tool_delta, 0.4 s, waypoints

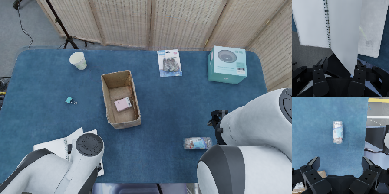R 217 545 67, 0 100 1, 1 1 -100, 85. L -242 766 -50, -33 90 -29, 90 39 21, 50. Camera 863, 2 94 35, 100 -2 0

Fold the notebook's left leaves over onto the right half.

L509560522513498494499
